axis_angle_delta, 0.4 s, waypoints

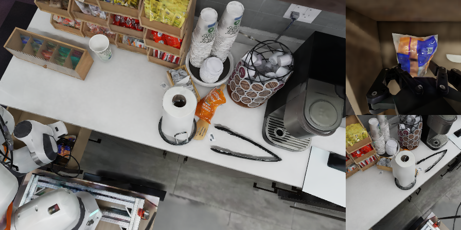R 246 238 34, 1 0 -100, 4 100 0, 74. Camera 199 -334 1177, 27 6 -96, 23 -97 0

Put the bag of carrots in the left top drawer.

position: -0.3 0.3 -0.1; rotation: -0.18 0.62 0.76 0.2; gripper: 3.3
